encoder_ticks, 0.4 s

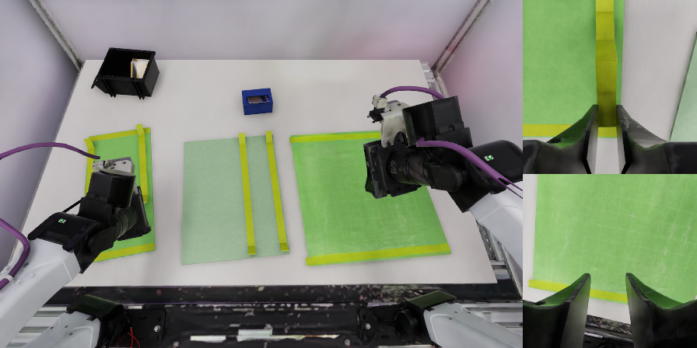R joints 15 69 63 -53 0 0, 259 -232 168, 49 14 -86, 27 -96 0, 35. L joints -15 58 31 -34 -15 -23, 216 276 53, 52 11 -85, 21 -98 0, 16. Camera 3 8 709, 45 -1 -89, -1 -100 1
2216,2830,2763,1442,2047,2048,35,1875,2708,2400,1667,1881,1784,16

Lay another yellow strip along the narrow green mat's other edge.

2215,2830,2764,1443,2047,2048,36,1848,2699,2379,1647,1881,1760,0
